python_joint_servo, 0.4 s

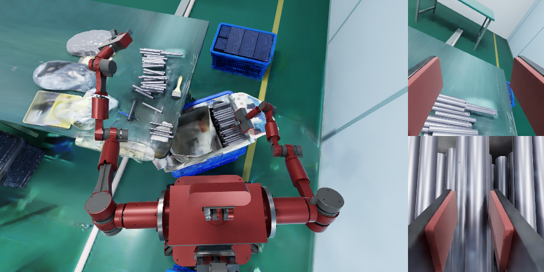R joints 149 -87 -90 -16 32 87 -118, 562 -185 -232, -14 53 -84, 95 32 4, 23. L joints -151 -79 106 -64 -32 47 -19, 894 425 309, 92 -30 -26, -16 -88 44, 51. Camera 1 35 1124, 35 0 -94, -3 -100 -1
right.servo_j([2.604, -1.524, -1.563, -0.277, 0.566, 1.516, -2.054])
right.gripper.move(0.023)
left.servo_j([-2.637, -1.375, 1.853, -1.118, -0.565, 0.820, -0.333])
left.gripper.move(0.051)

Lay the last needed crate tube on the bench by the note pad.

right.servo_j([2.601, -1.526, -1.565, -0.293, 0.567, 1.514, -2.051])
right.gripper.move(0.000)
